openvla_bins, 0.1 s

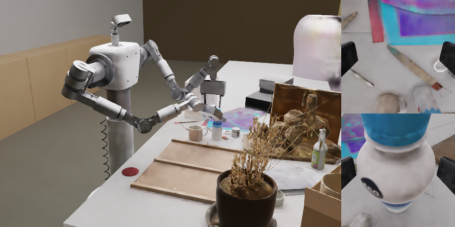R 292 29 2042, 59 36 72, 69 24 -68, 94. L 285 -53 2247, 2 94 33, 93 11 -35, 94. Camera 868, 0 -94 -34

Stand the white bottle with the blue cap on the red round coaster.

127 127 130 127 128 128 146 128 128 128 128 128 128 255
